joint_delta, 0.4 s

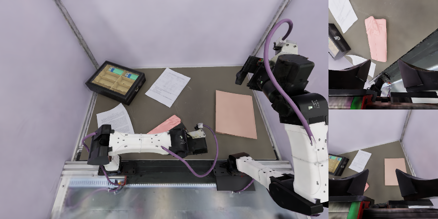R joints 11 59 92 -54 17 15, 279 -295 413, 92 -11 -37, -17 -97 -14, 85. L joints -85 100 82 -63 -33 -23, 110 -6 143, 54 -8 -84, -74 -53 -43, 85. Camera -111 16 847, 49 4 -87, 0 -100 -4

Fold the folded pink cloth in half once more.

L505492510495495504501
